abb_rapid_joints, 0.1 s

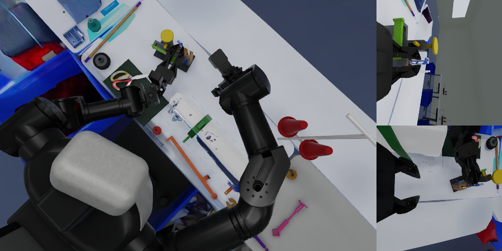R joints 76 -165 -64 -80 -67 45 33, 526 -10 170, 8 24 -97, 99 -9 6, 61. L joints 3 20 -29 -93 16 -13 47, 522 236 142, 95 31 -2, 31 -95 2, 15. Camera 263 -78 1104, 5 5 -100, 71 -70 0
T_ROB_R: MoveAbsJ [75.6,-164.7,-63.7,-79.8,-66.8,45.0,32.7], vmax, fine, tool0;
T_ROB_R: g_MoveTo 60.9;
T_ROB_L: MoveAbsJ [3.3,20.1,-28.8,-93.4,16.4,-13.5,46.9], vmax, fine, tool0;
T_ROB_L: g_MoveTo 15.1;

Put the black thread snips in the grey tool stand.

T_ROB_R: g_MoveTo 61.8;
T_ROB_L: MoveAbsJ [3.3,20.2,-28.9,-93.4,16.3,-13.1,46.9], vmax, fine, tool0;
T_ROB_L: g_MoveTo 31.7;
